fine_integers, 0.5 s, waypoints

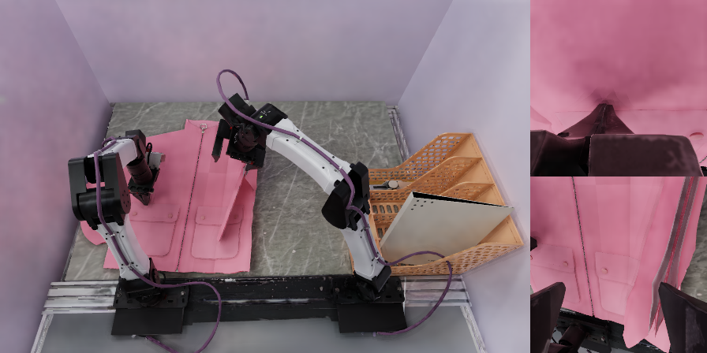R 330 78 199, 35 29 -89, -9 -93 -35, 87. L 295 367 22, -2 2 -100, -14 -99 -2, 0. Camera -183 16 968, 51 -3 -86, -2 -100 2
33047,7789,19888,-27591,2155,-4833,8720,29469,36723,2157,-31110,2195,391,0

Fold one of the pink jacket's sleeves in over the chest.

33052,7989,19888,-27483,2240,-4814,8698,29441,36146,1880,-31354,2131,406,0
